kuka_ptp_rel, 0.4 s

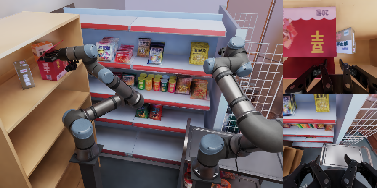R joints -71 -52 -113 -77 82 15, 373 -415 658, 49 1 -87, 2 -100 -1, 87. L joints 48 -4 -126 -66 42 192, 201 626 787, 1 98 -18, -100 1 0, 51. Camera -843 -132 1272, 83 14 -54, 17 -99 0

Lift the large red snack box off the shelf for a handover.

L: PTP_REL {A1 4.36, A2 -1.92, A3 6.79, A4 -20.10, A5 -0.72, A6 12.75}
L: GRIP(50.2)
